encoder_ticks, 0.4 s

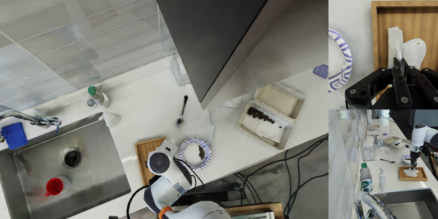R joints 26 1 10 -147 0 149 29, 362 262 49, 0 0 -100, -11 99 0, 9. Camera 385 239 1285, 17 -1 -99, -10 -100 0
2346,2054,2157,371,2051,3739,2378,9

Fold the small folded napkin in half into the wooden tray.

2340,2053,2156,364,2057,3744,2354,0
